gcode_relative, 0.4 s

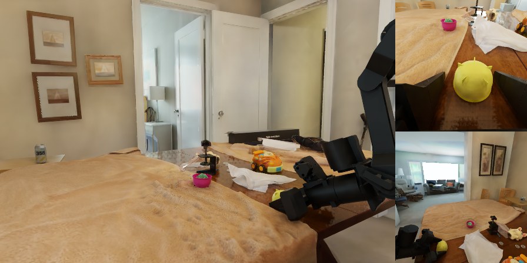R 321 -60 14, 90 -17 -41, -19 -98 0, 80. Camera 112 556 260, 61 -79 -11, -79 -61 -2

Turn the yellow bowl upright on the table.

G91 G1 X-0.7 Y-0.1 Z-2.4 A0.0 B-0.1 C0.1 S45.1
